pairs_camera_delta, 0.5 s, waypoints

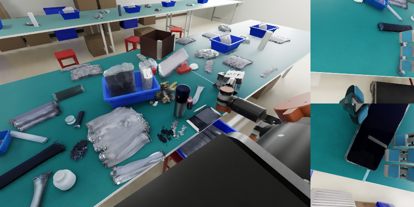R 513 -108 981, 10 78 62, -92 31 -23, 57, tips -99 -54 143, -121 -143 145, -79 -137 136, -52 -152 133. L -602 445 191, -32 57 76, 26 -72 64, 102, tips -103 47 144, -132 166 143, -104 184 141, -73 195 139. Base. Head -32 44. Camera 649, 1 -72 -69

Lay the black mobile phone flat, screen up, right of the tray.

R: position x=-1 y=+3 z=+2 grip=-2 thumb thumb_x=+0 thumb_y=+1 thumb_z=+0 index index_x=+0 index_y=+0 index_z=+0 middle middle_x=+0 middle_y=+0 middle_z=+0 ring ring_x=+0 ring_y=+0 ring_z=+0 | L: position x=+0 y=+0 z=+0 rotation rx=+0.0 ry=+0.1 rz=+0.0 grip=+1 thumb thumb_x=+0 thumb_y=+1 thumb_z=+0 index index_x=+0 index_y=-1 index_z=+0 middle middle_x=+0 middle_y=+0 middle_z=+0 ring ring_x=+0 ring_y=-1 ring_z=+0 | base forward=+0 left=+0 turn_left=+0.0
